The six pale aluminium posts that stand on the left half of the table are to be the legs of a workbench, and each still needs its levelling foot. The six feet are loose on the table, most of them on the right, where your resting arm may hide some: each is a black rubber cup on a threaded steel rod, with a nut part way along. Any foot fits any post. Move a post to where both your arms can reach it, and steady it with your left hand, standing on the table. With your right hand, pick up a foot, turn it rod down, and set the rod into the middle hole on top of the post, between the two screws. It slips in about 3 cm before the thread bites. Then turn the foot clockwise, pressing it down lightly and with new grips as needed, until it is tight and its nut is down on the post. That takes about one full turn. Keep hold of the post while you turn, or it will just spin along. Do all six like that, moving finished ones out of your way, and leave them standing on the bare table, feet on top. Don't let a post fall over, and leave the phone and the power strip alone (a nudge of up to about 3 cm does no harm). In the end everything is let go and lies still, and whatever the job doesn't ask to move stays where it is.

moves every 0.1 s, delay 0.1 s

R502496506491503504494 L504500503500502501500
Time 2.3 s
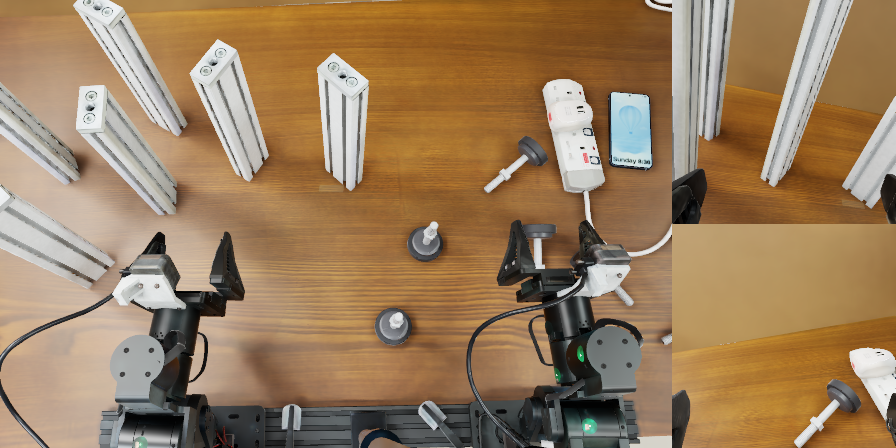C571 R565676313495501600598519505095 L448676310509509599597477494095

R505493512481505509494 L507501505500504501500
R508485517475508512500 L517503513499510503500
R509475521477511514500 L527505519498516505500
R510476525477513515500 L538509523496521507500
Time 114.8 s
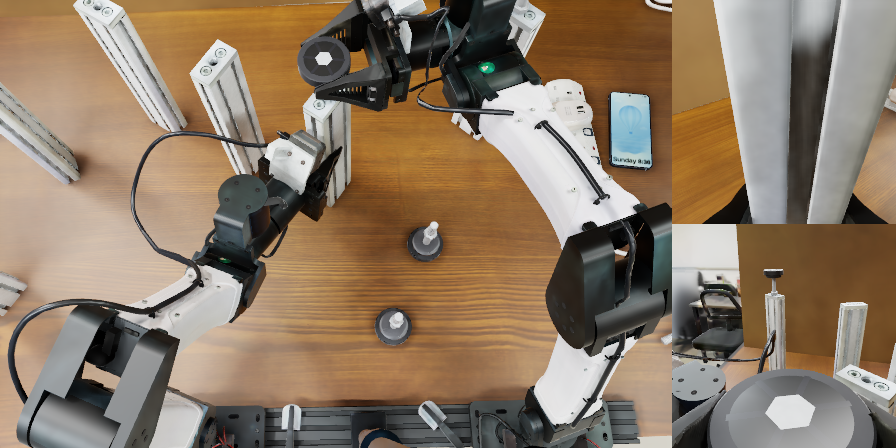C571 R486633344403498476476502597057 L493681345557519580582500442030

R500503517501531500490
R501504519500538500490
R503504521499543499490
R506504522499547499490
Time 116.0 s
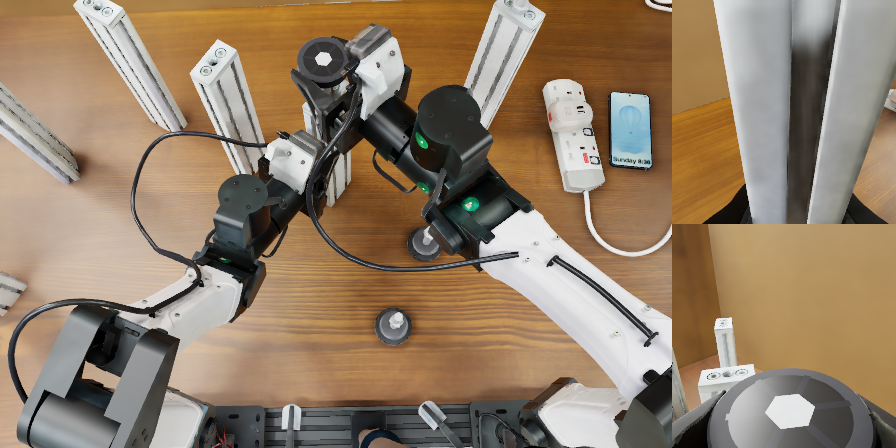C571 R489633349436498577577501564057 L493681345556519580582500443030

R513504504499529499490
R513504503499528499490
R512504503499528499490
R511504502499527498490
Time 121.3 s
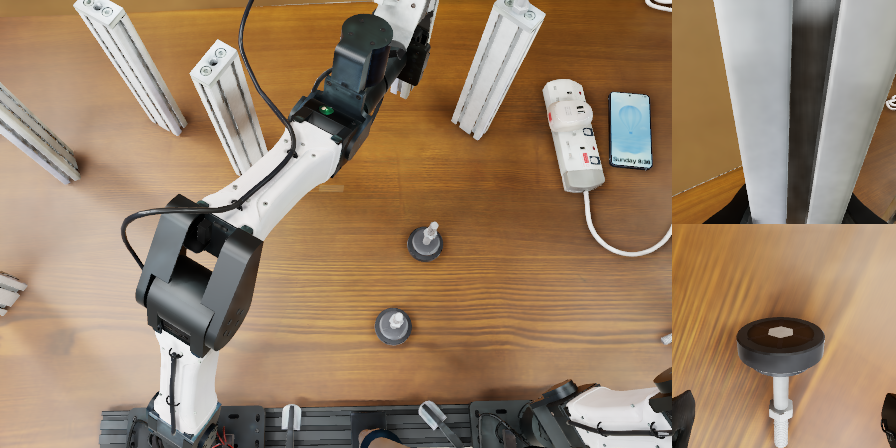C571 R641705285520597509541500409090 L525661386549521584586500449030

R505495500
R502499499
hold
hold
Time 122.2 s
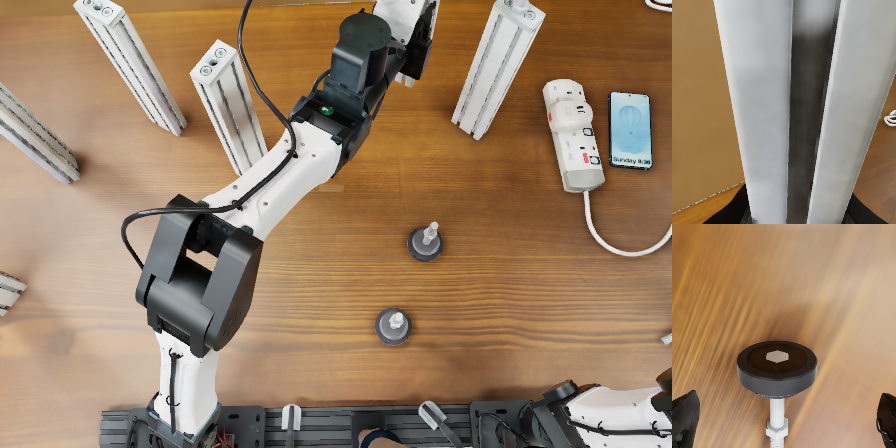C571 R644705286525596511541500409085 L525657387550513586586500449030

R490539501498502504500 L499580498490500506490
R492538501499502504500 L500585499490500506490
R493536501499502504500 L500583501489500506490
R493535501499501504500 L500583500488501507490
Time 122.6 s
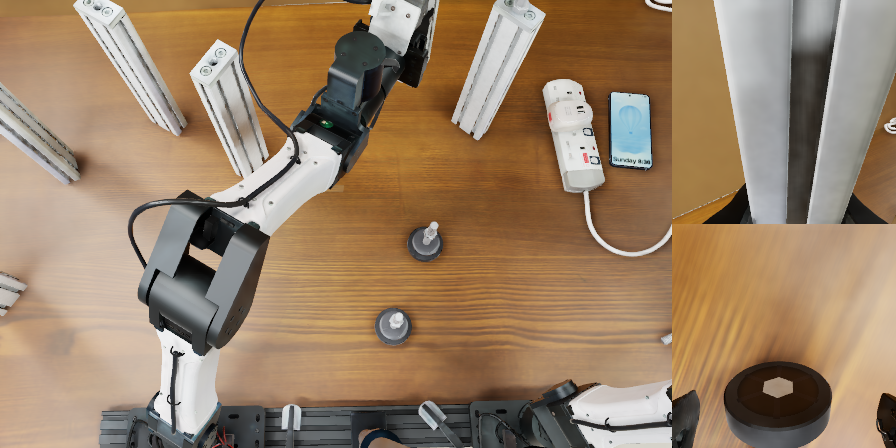C571 R646716287525596510539500408085 L525662386550509586586500450030

R490526499499501504500 L500579500488501507490
R488517498499501503500 L500574500489501507490
R489510499 L499567499489500507490
R489508499 L499563499489500506490
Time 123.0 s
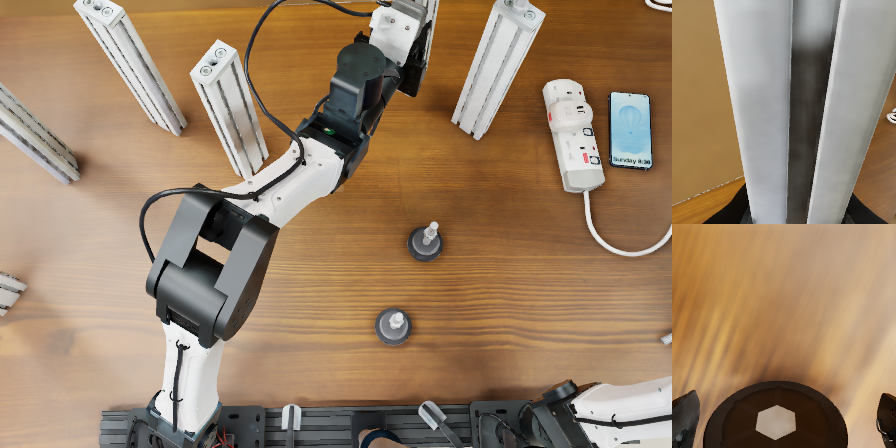C571 R646720287524597510539500408085 L525667386550511586586500450030

R489508499 L499561498489501506490
R489508499 L499561498490501506490
R492506499 L499561499490500506490
R495503500 L499561499489500507490
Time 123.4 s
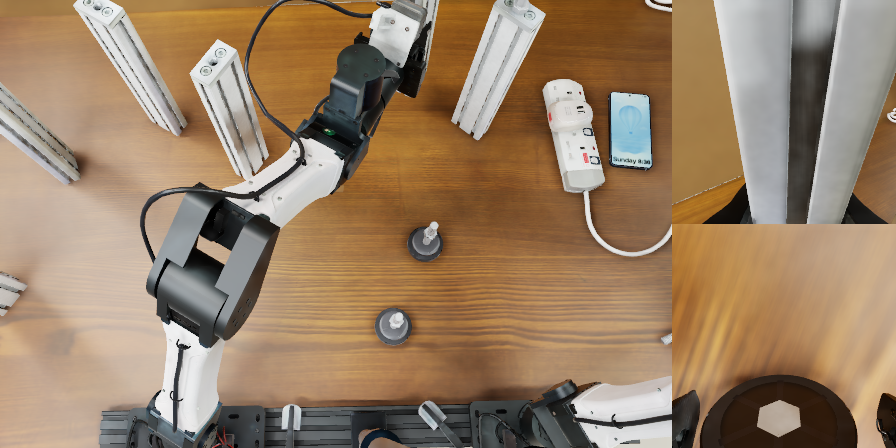C571 R644722287522597509539500408085 L525667386550510586586500450030

R498501500 L499557499489501506490
L499541499492500505490
L499519499497500502490
L499504500
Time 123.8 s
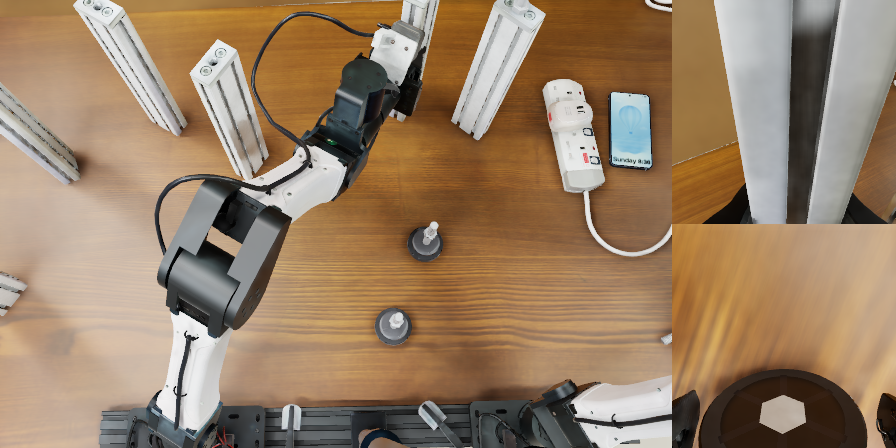C571 R643722287522597509538500408085 L525681386550520585586500449030

L499505500
R500499500500500500460 L500506500
R500499500500500500460 L500508500
R500499500500500500482 L500508500
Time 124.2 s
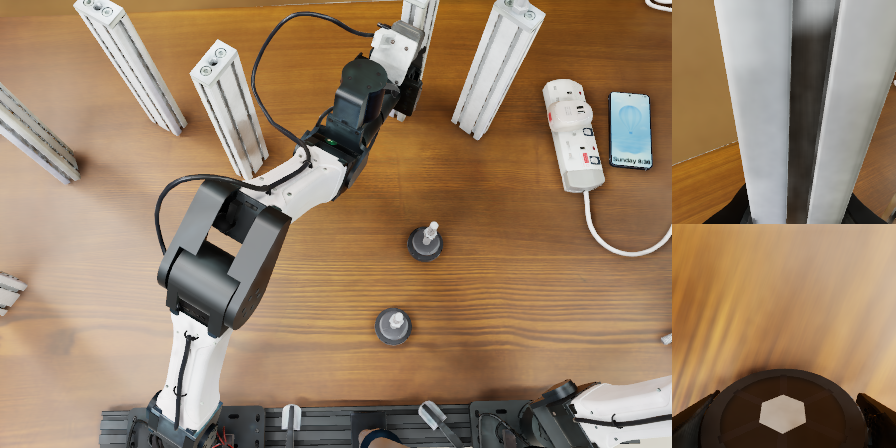C571 R643723287522597509538500408057 L525681386550520585586500449030

R500499500500500500488 L500508500
R500499500500500500488 L500508499499500501536
R500499500500500500488 L500508499499500501536
L499512499497500502523
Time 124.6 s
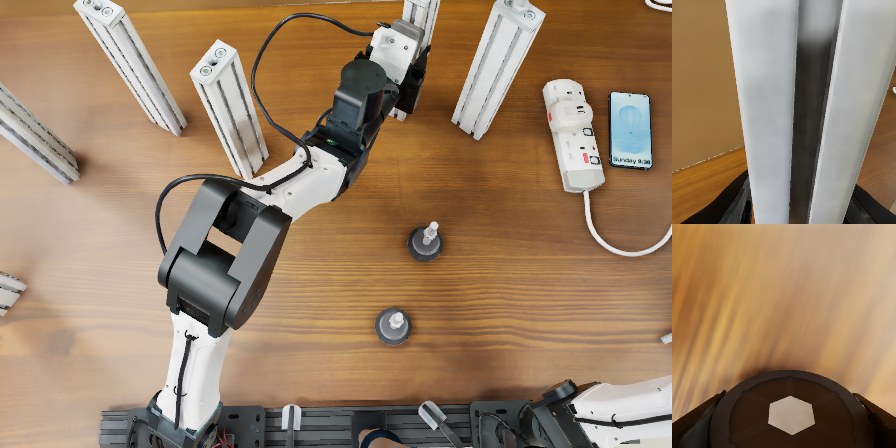C571 R643723287522597509538500408057 L525679386550516585586500449064

L499514499496500502500
L499514498496500502500
L499512499497500502500
R500487500 L495509492497500502528
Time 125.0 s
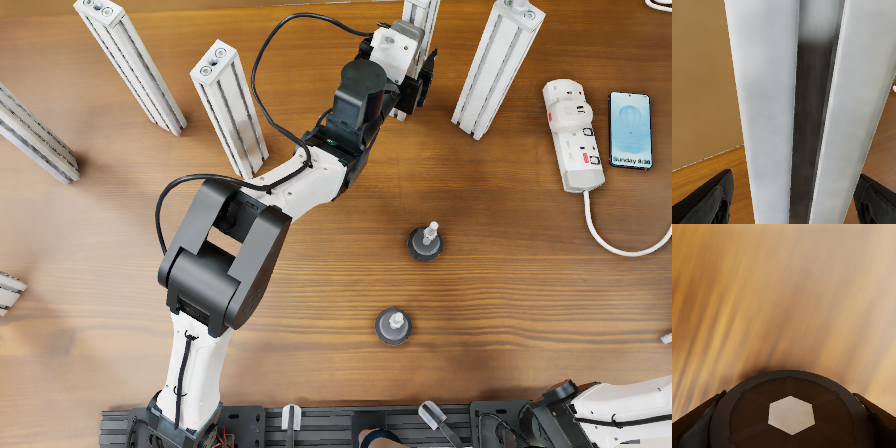C571 R643723287522597509538500408057 L525680386550518585586500449065

R500476500 L491506485498500501528
R497452505503497499490 L480502466499502501513
R502430514508495494490 L472486452502504499500
R491421527517487491490 L465472441505508497500
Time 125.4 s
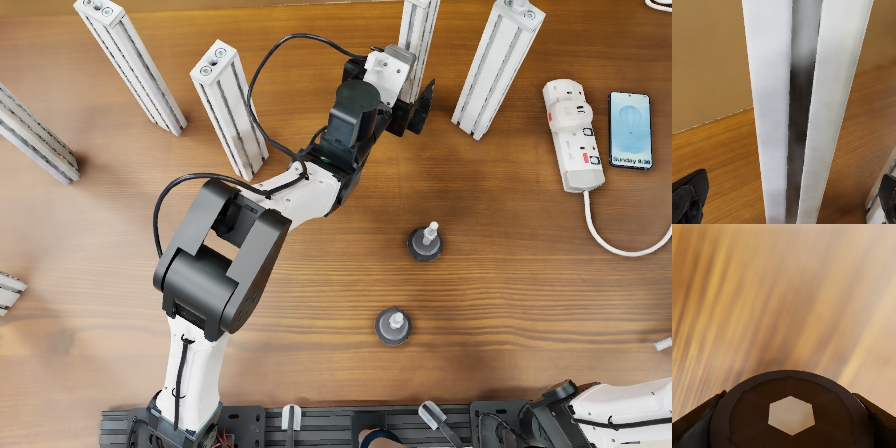C571 R637714284515599506539499408057 L519689375550526583586501449093

R475426536523480492490 L460471437505512496500
R457436540526473495490 L453480438503513497500
R447444542528470498490 L452487438502513498500
R440450541528468499490 L450488441503513498500
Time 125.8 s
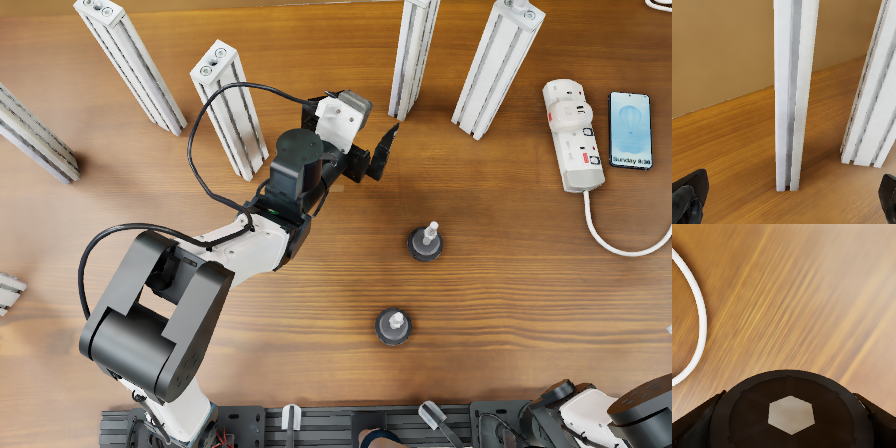C571 R629694292521594527554512417057 L505684358556523579582499442093

R436454539528468501490 L447488444504512498500
R435454539528467502490 L442488452504509498500
R434452539528467502490 L439490458504506499500
R432451538528467502490 L435492471503503499500
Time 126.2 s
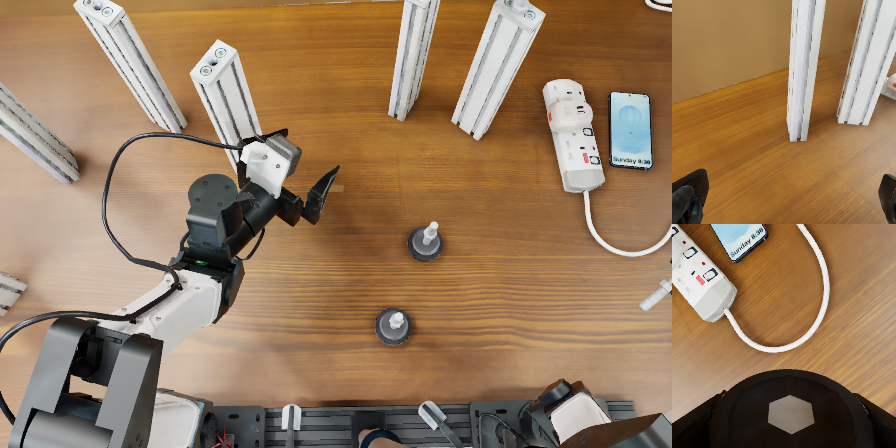C571 R609678304507581558578531446057 L480682340559522578580498440093

R431450537528468502490 L433494482503500499500
R431449535528468502490 L438496496503499499500
R432447534528469502490 L445497504502499500500
R432447531527469503490 L464498508
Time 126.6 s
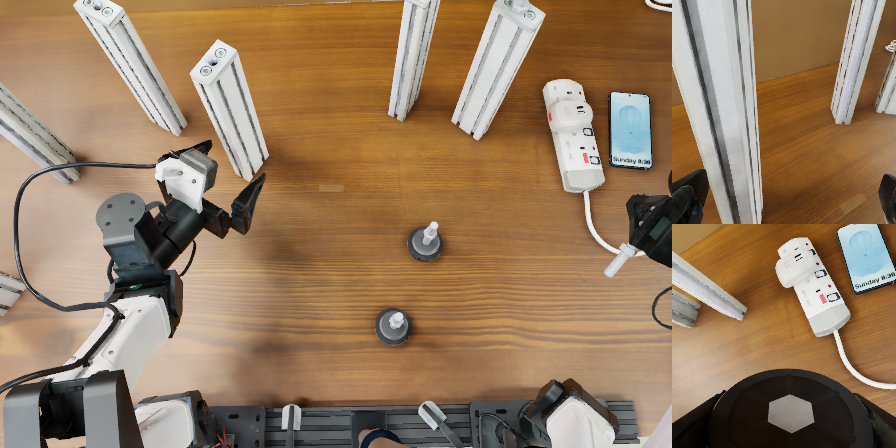C571 R588663316487562577591538485057 L455683339552521583585497448093

R432447529525470504490 L477493512503503500500
R432447527524470505490 L491489508504504500500
R432446526524471505490 L496490504504503500500
R433444525524471505490 L499489503504503501500
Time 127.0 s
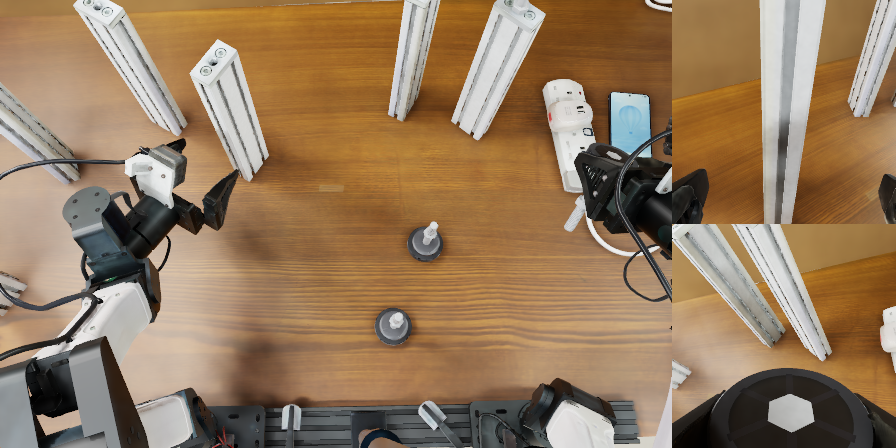C571 R570651326464543583591536520057 L449683341552521583585496447093

R434446524522471504490 L498490504504502501500
R436446524521471503490 L498490504503502501500
R437443523522471502490 L497490504503501500500
R437441522523471502490 L498492503
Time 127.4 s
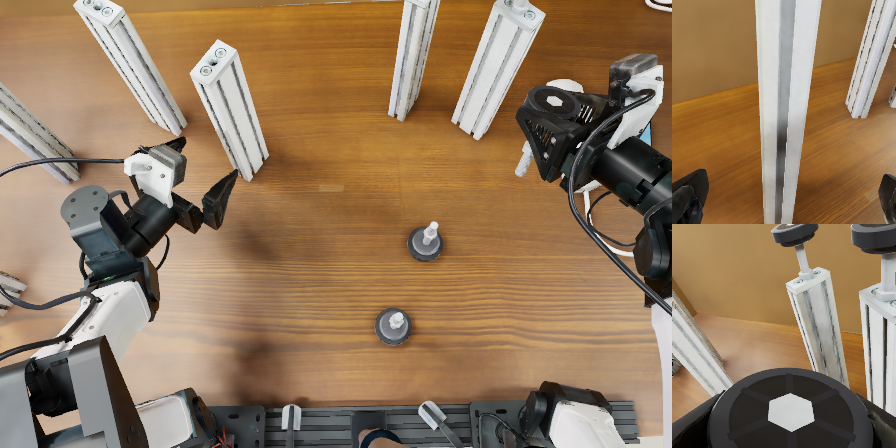C571 R546634338436520574577526559057 L449682342553520582584498446093

R437442521523471501490 L499496501
R439445520523471501490 L500497501
R441447519523471500490 L499498501
R461462509516480499490
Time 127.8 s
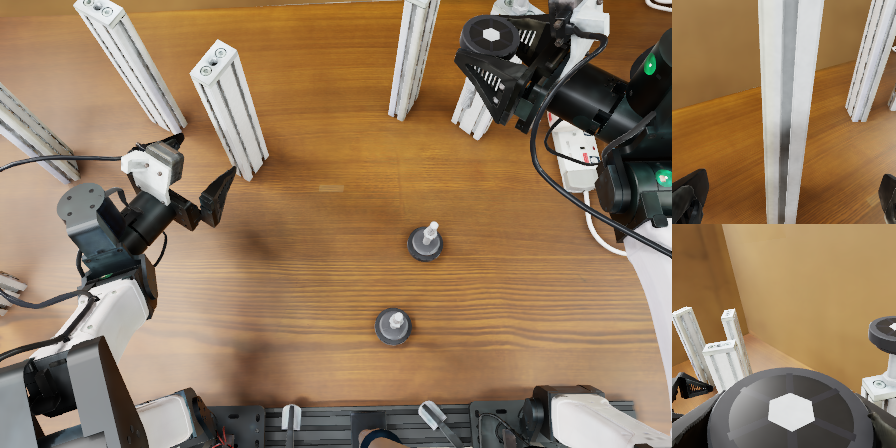C571 R525618348417503555555511583057 L449681342554519582584499445093

R480476500511488499490
R494482494508494499490
R497483495508496500490
R498484496507496500490
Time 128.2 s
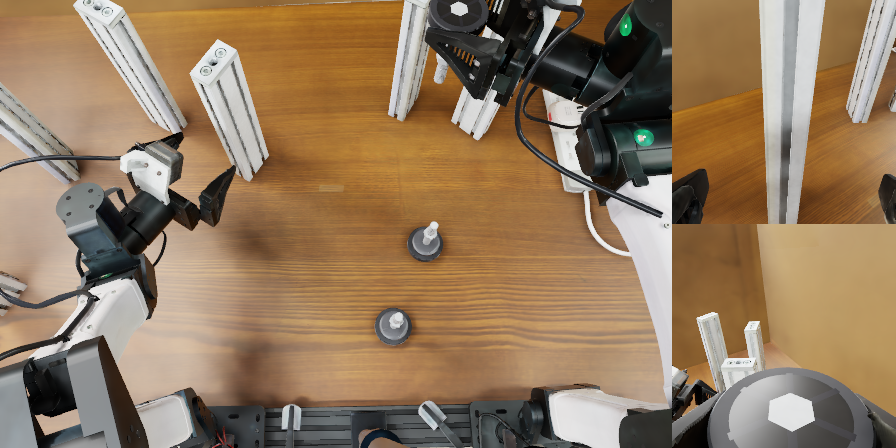C571 R521616349413502549549507587057 L449681342554519582584499445093

R498485497507497500490
R498489498505498500490
R499494500503499500490
R500498501
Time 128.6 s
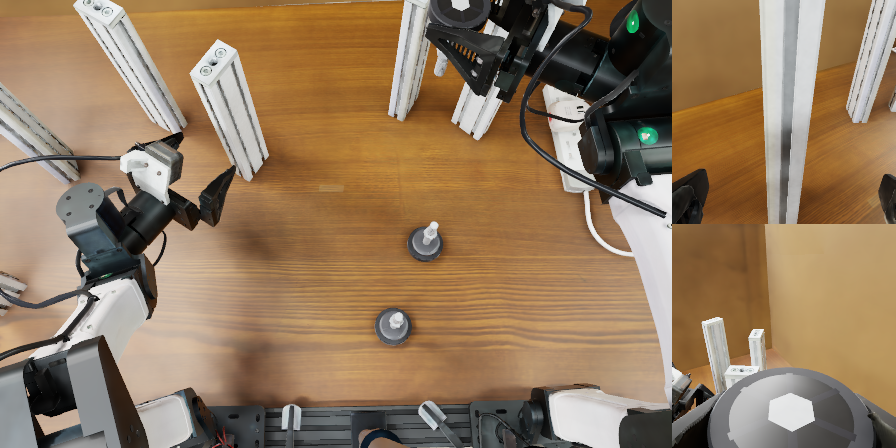C571 R520612348411499546546503589057 L449681342554519582584499445093

hold
hold
hold
hold
L506500510500500500479
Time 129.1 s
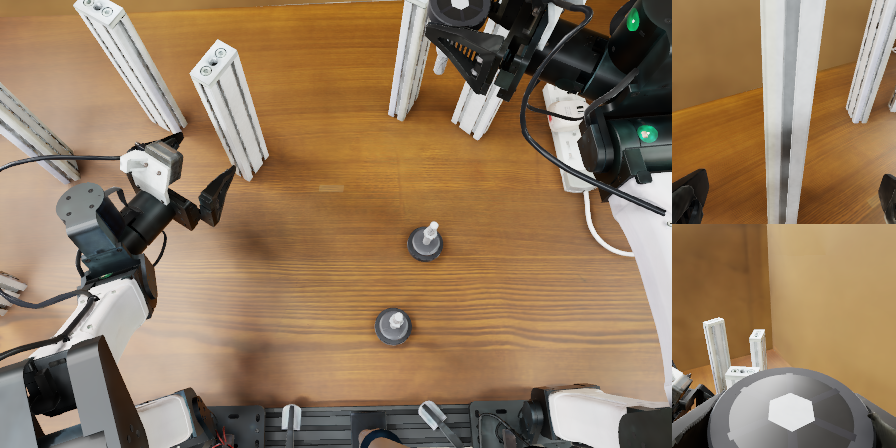C571 R520612348411499546546502589057 L449681342554519582584499445093

L512500520500500500479
L516501528499500500490
L519502531
L518502532
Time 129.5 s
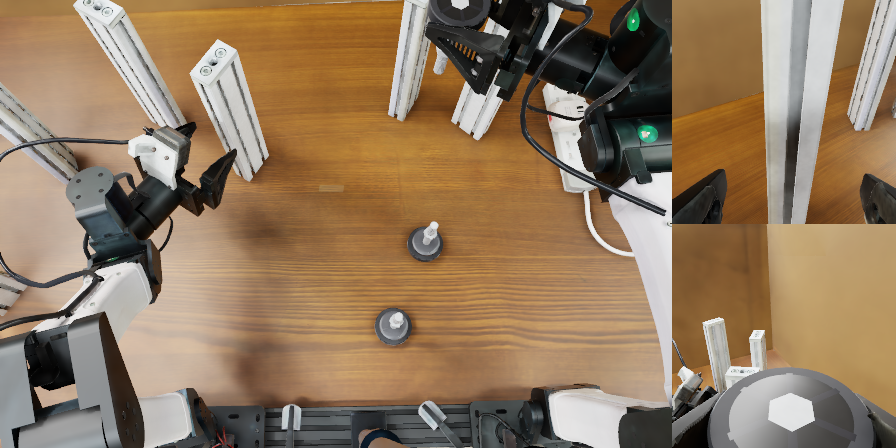C571 R520612348411499546546502589057 L453680350556518581583499444072

L517502531500497501500
L511503520499497501500
L505503510499497501500
L502502504
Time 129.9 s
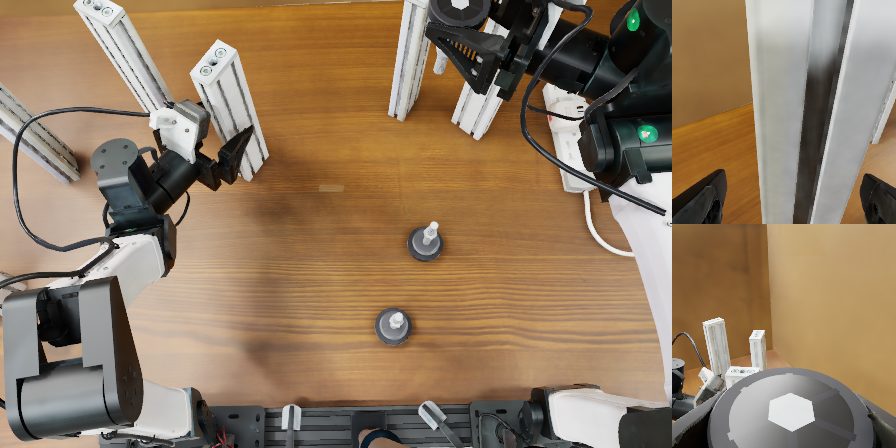C571 R520612348411499546546502589057 L456681357555518582583499444072

L503502502
L503502502
L504502502
L503502501
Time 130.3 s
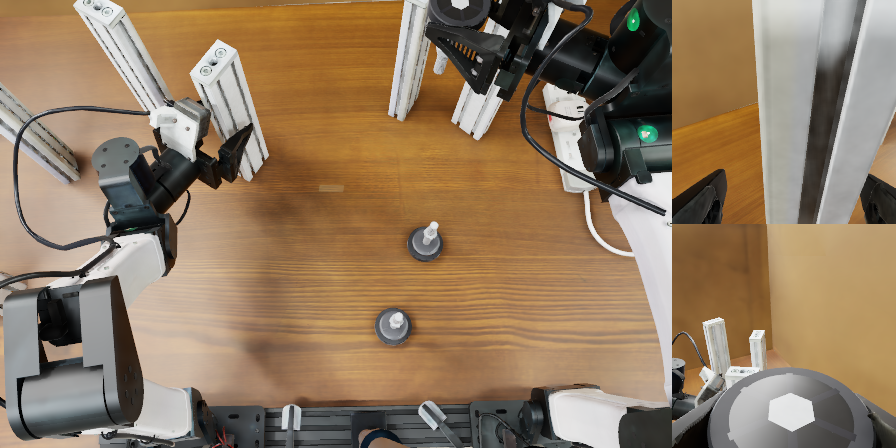C571 R520612348411499546546502589057 L457680357554518582583500445072

L502503500
L500502500
hold
hold
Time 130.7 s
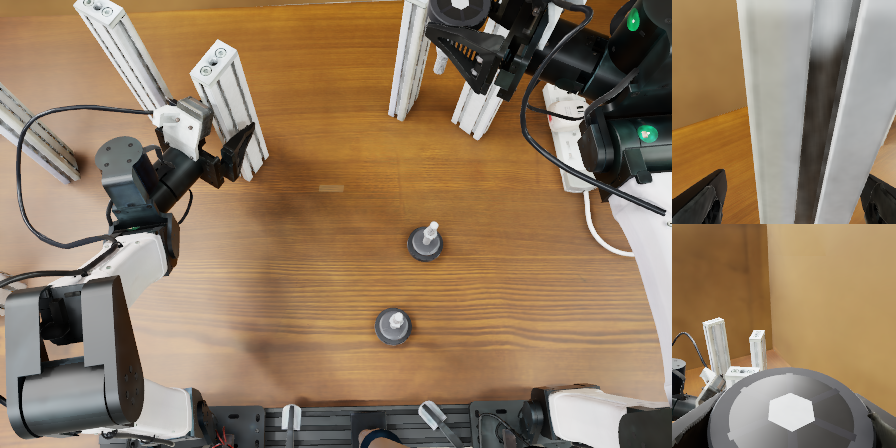C571 R520612348411499546546502589057 L457681357554519582584500445072

hold
hold
L501501500500500500460
L500501500500500500460
L500500500500500500463
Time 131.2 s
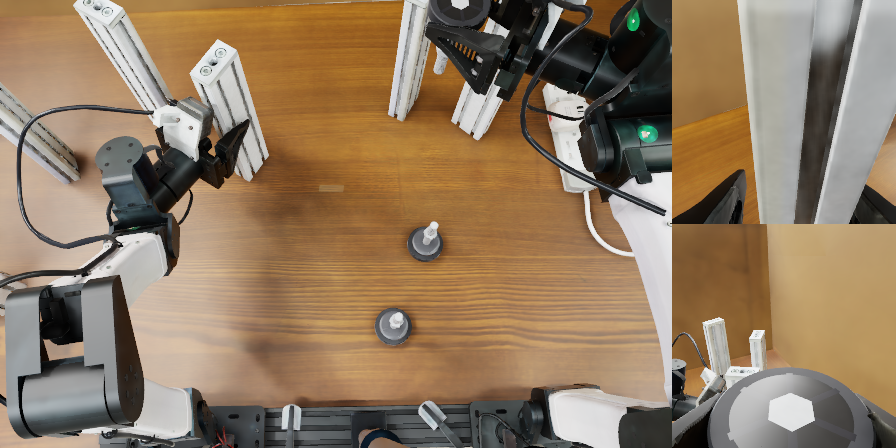C571 R520612348411499546546502589057 L457681357554519582584499445033

L500500500500500500480
L500500500500500500484
L500500500500500500484
L500500500500500500484
L500489500
L500479500
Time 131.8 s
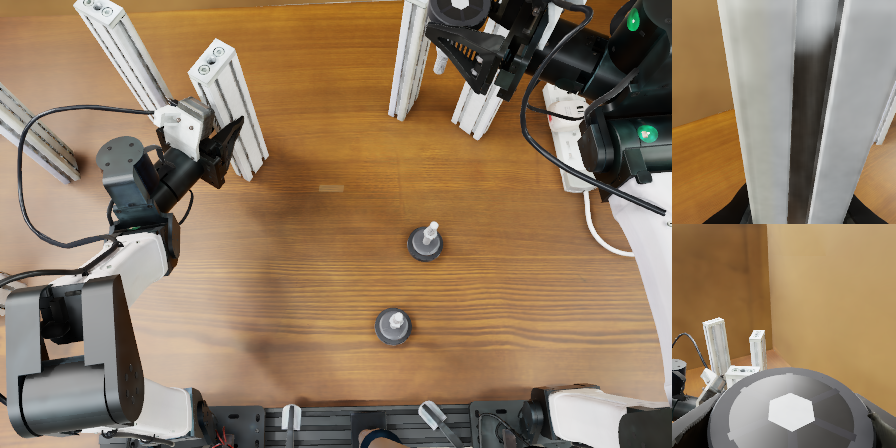C571 R520612348411499546546502589057 L457681358554520582584499445030

L500463499
L500449498503500500490
L507442497507501500490
L514435497512502501490
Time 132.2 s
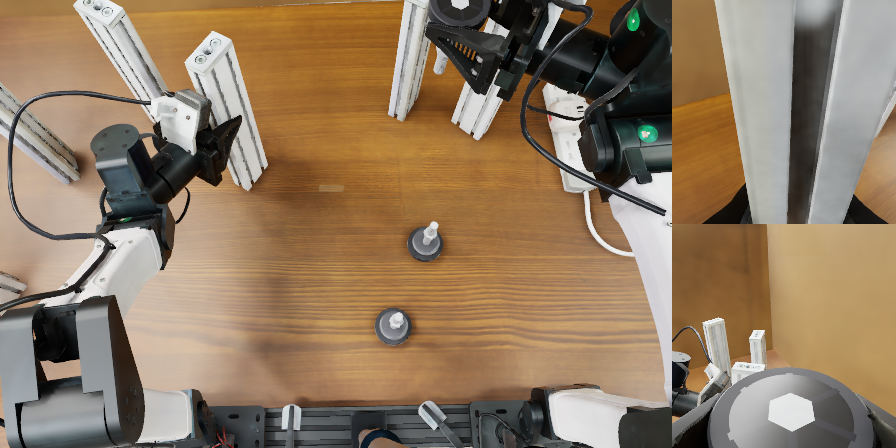C571 R520612348411499546546502589057 L457680356552530580585491448030

L533436492515503501490
L547441488516503501490
L558450482514503500490
L560462477511502499490
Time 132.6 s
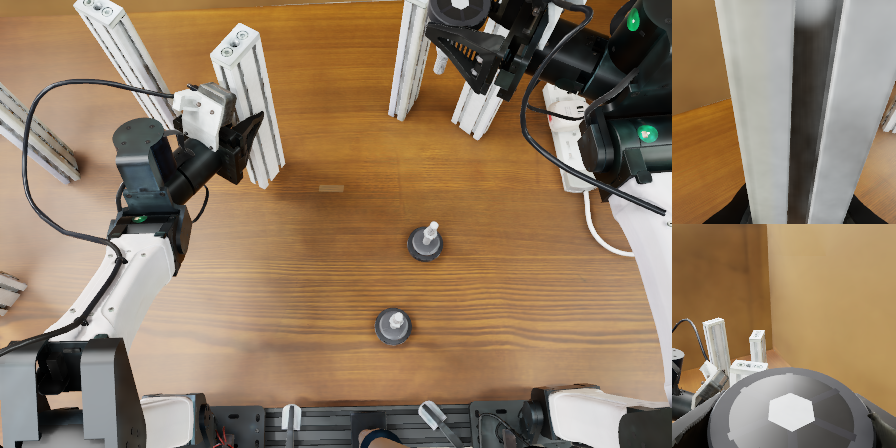C571 R520612348411499546546502589057 L469673354555528579583495444030

L554474476509499498490
L548479479509498498490
L530485486509496498490
L517489492509495497490
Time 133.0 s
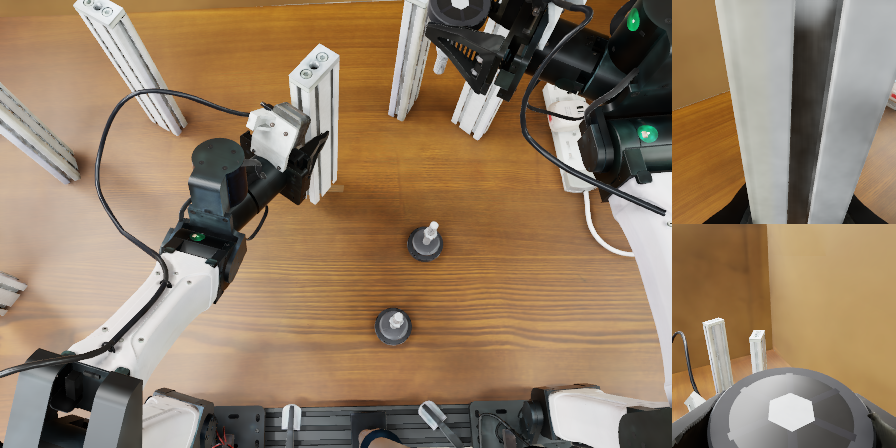C571 R520612348411499546546502589057 L491673346559528576579497439030

L504496498509495497490
L497506501507495497490
R487502499500492499490 L495511501504496498490
R474503499500483499490 L498511499504499498490
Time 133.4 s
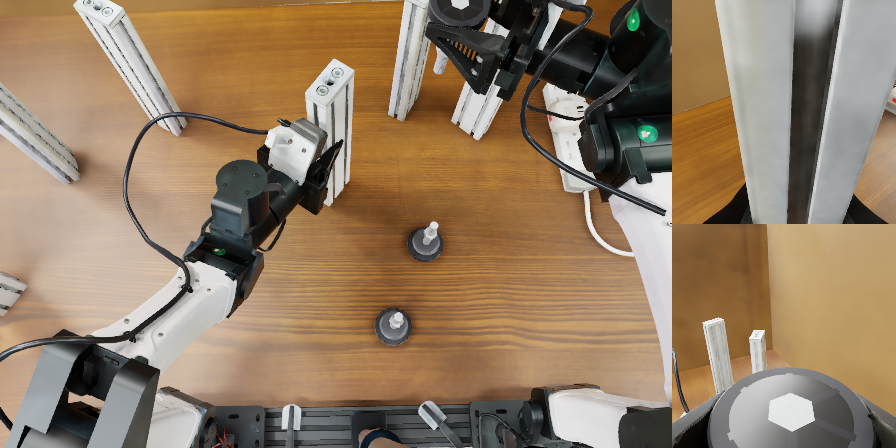C571 R520612349411499545545502589057 L493679345556525579582499443030

R459508496500473499490 L500501499505500498490
R451514491499467499490 L500499499505500498490
R455515486499467500490 L500501498504500499490
R462512483500469500490 L500503497
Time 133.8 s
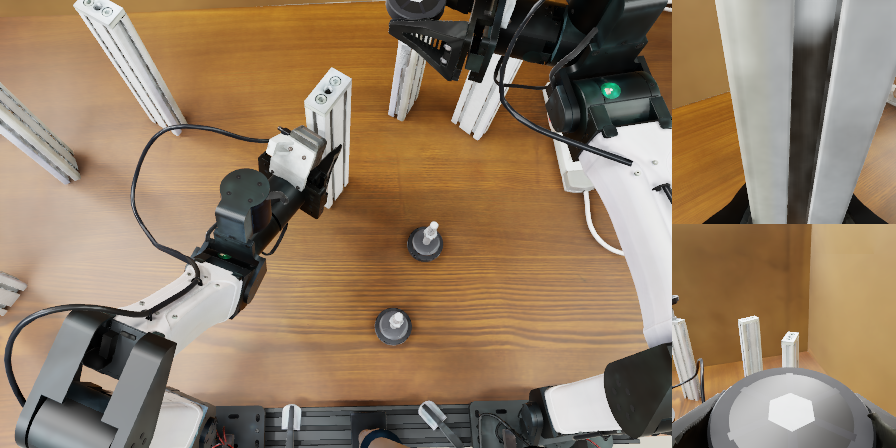C571 R506615350402499519519502598057 L493681346556521580582500443030

R478506484500479500490 L500503496
R489502486500488500490 L500503495
R497500489500494500490 L500502495
R498499493500496500490 L500502495
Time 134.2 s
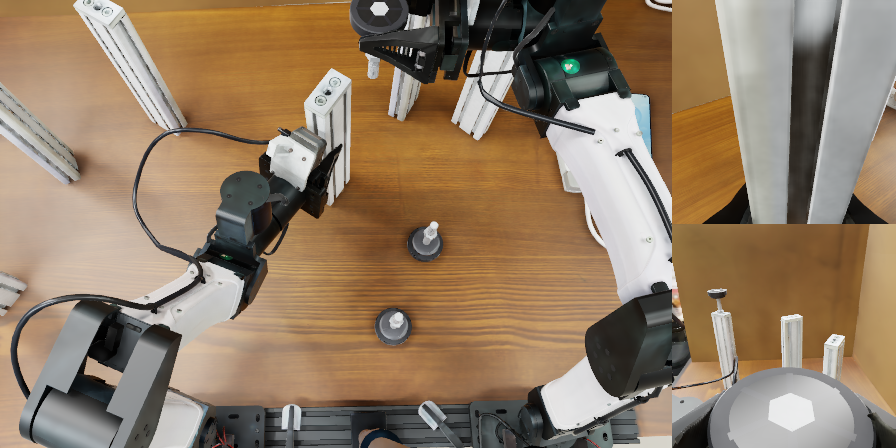C571 R501617348400499504503503600057 L493681346556520581582500443030

R497499494500497500490 L500502495
R498499495 L500502496
R498500496 L500502497
R498501497 L500502497
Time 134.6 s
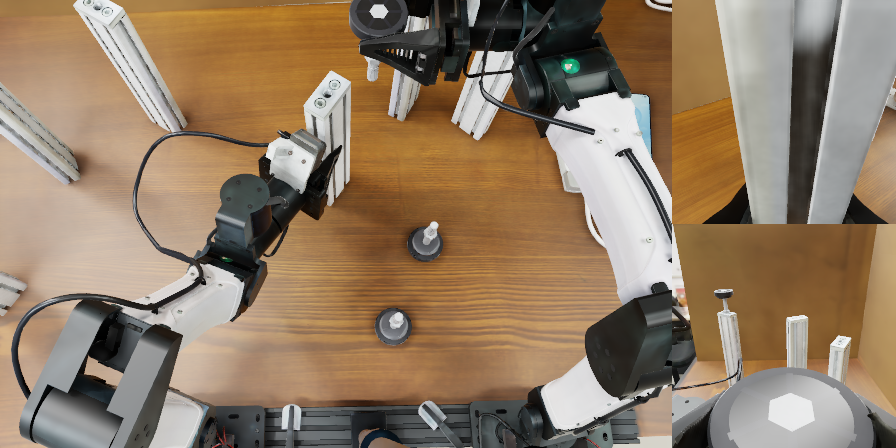C571 R500616347400499502502502600057 L493681345556519581582501443030

R499501499 L499502498
R499500499 L499502498
L499502498
L499502499
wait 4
R492503500500497500490
R483505499500494500490
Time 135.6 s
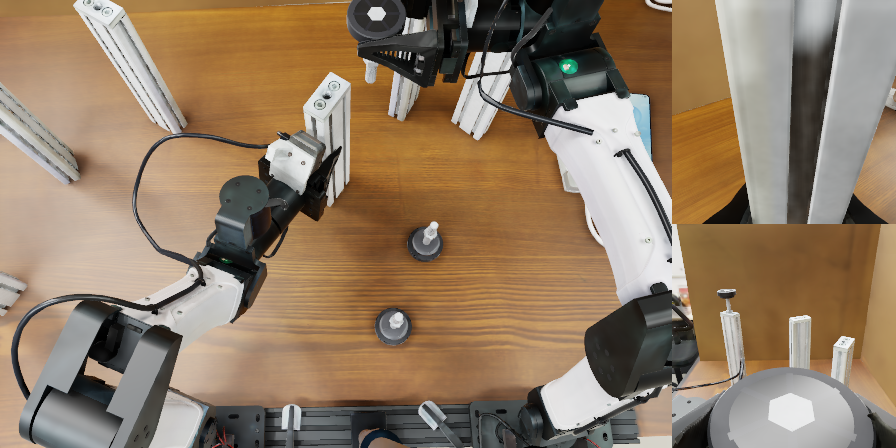C571 R500616346400499500500502600057 L493681345556519581582501443030

R475508499500491500490
R473512501500490500490
R476515502499491500490
R480514502500492500490
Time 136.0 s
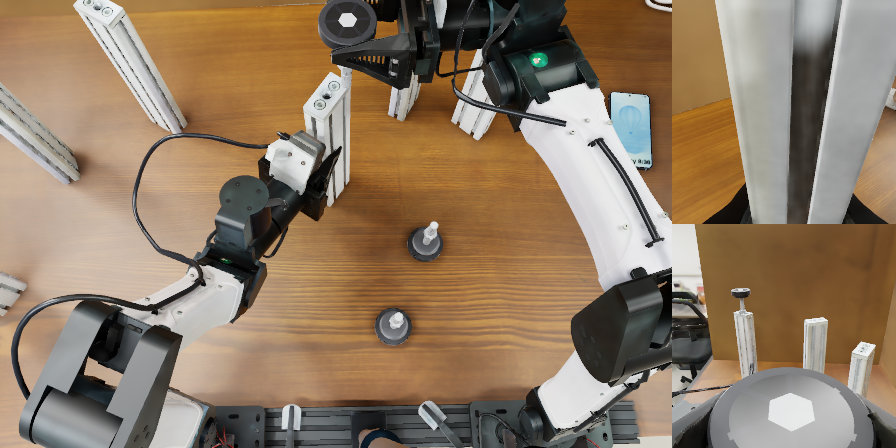C571 R491619345400499490490502599057 L493681345556519581582501443030

R488513501500494500490
R494513501501497500490
R498513502
R499517502
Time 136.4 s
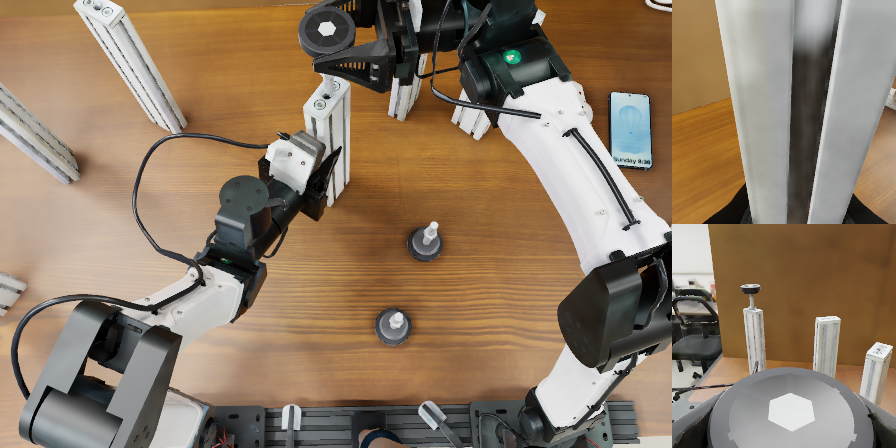C571 R488621345401499486486500599057 L493681345556519581582501443030

R499518502
R499518502496499499490
R499515502497499499490
R499514502496499499490
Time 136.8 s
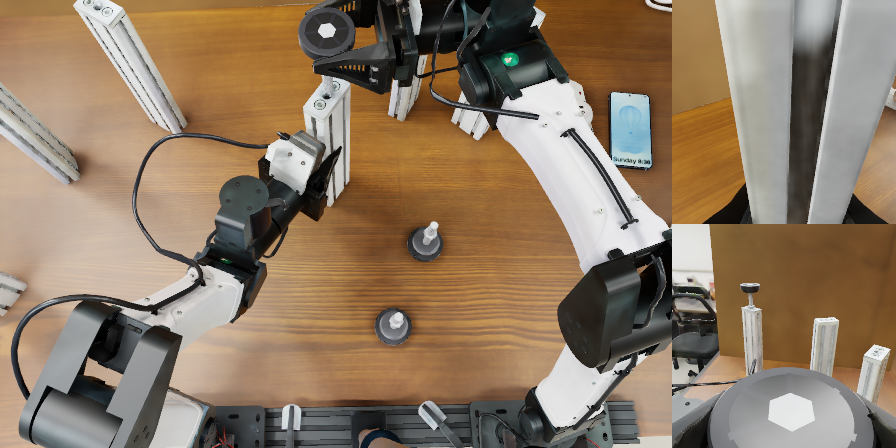C571 R488621345401498486486498599057 L493681345556519581582501443030

R499515502496499498490
R499515503495499498490
R499513503497500499490
R499509502
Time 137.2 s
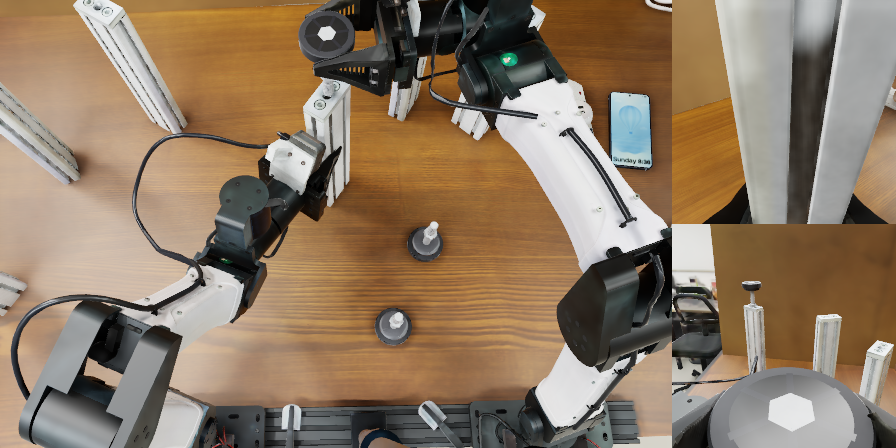C571 R487624345401499485485501599057 L493681345556519581582501443030

R500505501
R500502501
R501502502
R501502502
R501502501
R501501501
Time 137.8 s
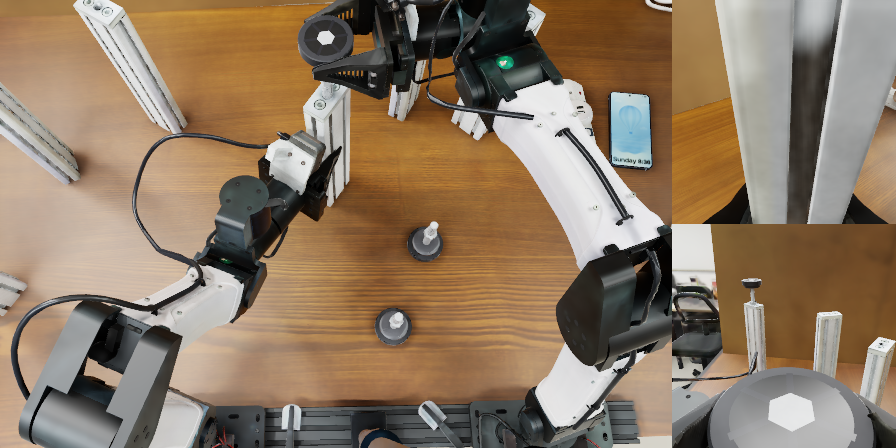C571 R487625345401499485485501599057 L493681345556519581582501443030

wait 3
R501502501
R500504501
R500507501
R500508501499500500490
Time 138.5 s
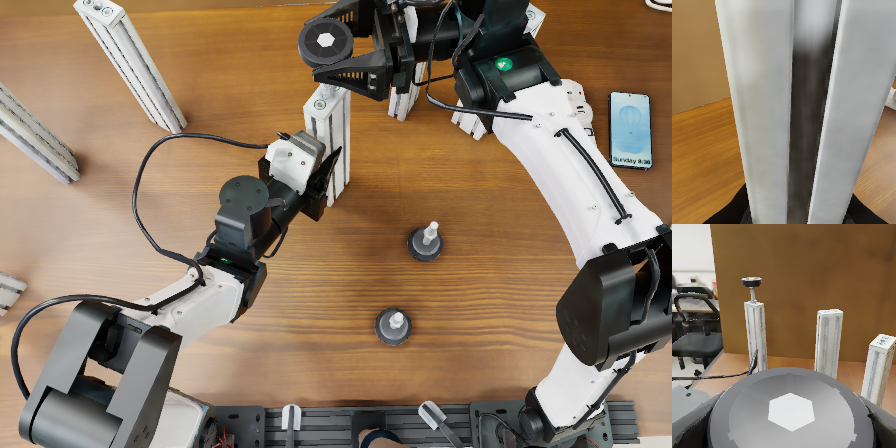C571 R487626345401499485485502599057 L493681345556519581582501443030

R500508501
R500508501
R500506500
R501506500
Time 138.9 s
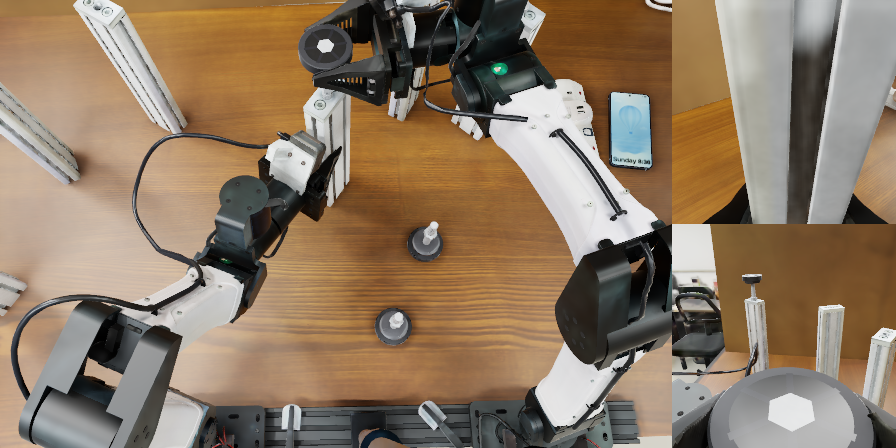C571 R487629345401499485485503599057 L493681345556519581582501443030

R501507500
R501508500
R500509500
R500510500
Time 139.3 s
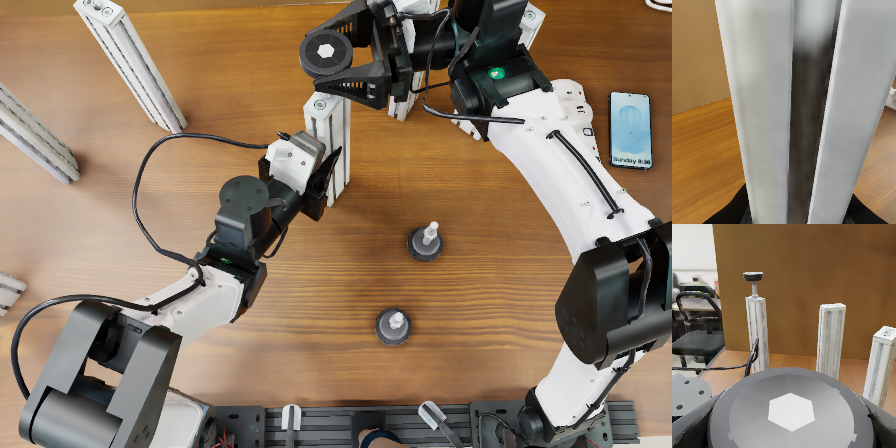C571 R487631345401498484484502599057 L493681345556519581582501443030

R500511500
R500512501
R500513501
R500515501497501498490
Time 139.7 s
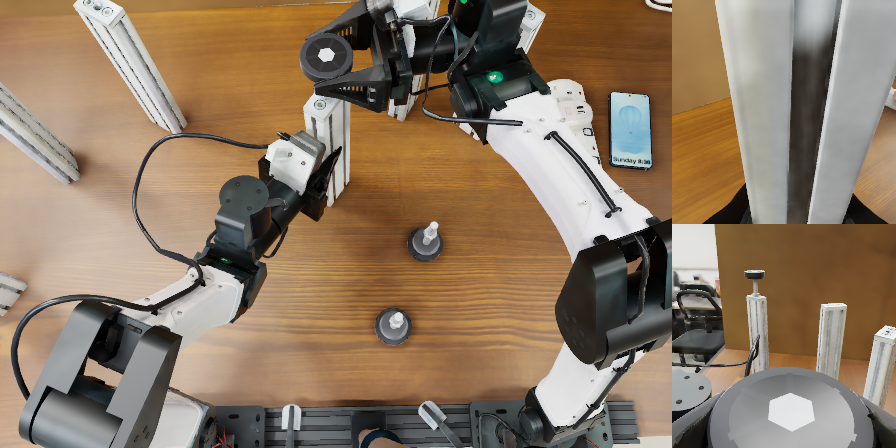C571 R487632345401498483483500599057 L493681345556519581582501443030

R500500500500500500490
R500500500
hold
hold
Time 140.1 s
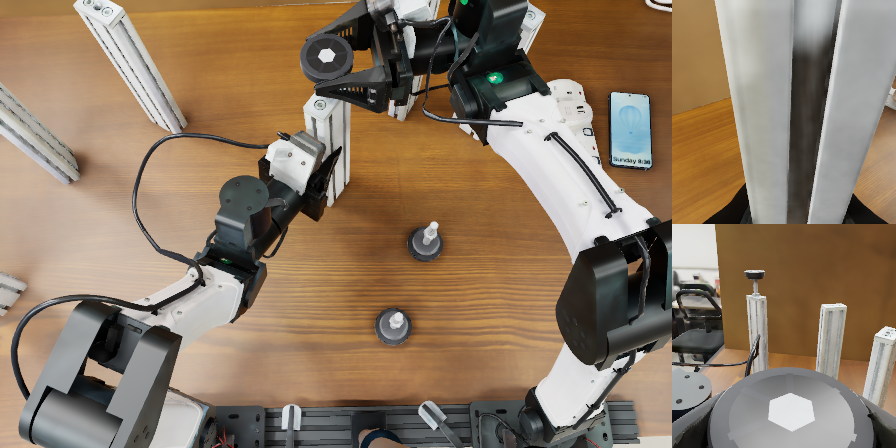C571 R487632344401498484484500599057 L493681345556519581582501443030

R500505506498508499490
R499508513497516499490
R500508516497526499490
R502508519497534499490
